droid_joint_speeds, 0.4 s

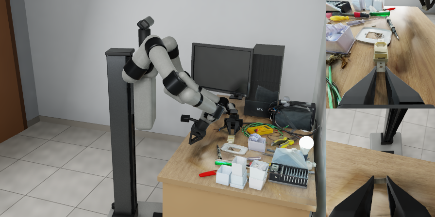R joints -52 48 -80 -98 -23 -48 -71, 275 -118 70, -49 5 -87, 4 100 3, 27. L joints -16 28 -22 -65 3 -24 -80, 492 95 20, -12 -86 -50, -99 15 -1, 19. Torso joints 615. Base. Camera 322 -1732 829, -11 93 -34, 99 12 0

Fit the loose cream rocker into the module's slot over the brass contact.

[0.07, -0.03, 0.14, 0.09, 0.32, 0.42, 0.13, 0.75, 0.00, 0.00, 0.00, 0.00, 0.00, 0.00, 0.00, 0.84, 0.000, 0.000, 0.000, 0.000]
